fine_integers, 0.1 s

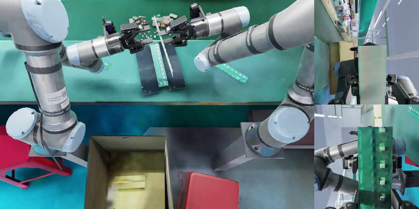R 318 -33 307, -22 97 -11, 3 -11 -99, 47. L 341 19 302, 24 -96 11, -3 10 99, 66. Camera -240 -29 909, 42 2 -91, 1 -100 -2
31755,-3272,30682,-16772,-1949,1691,4738,34057,1945,30174,14579,1748,2044,6629

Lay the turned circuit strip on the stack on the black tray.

31752,-3275,30692,-16766,-1946,1694,747,34774,-875,30436,14582,1775,2028,6679
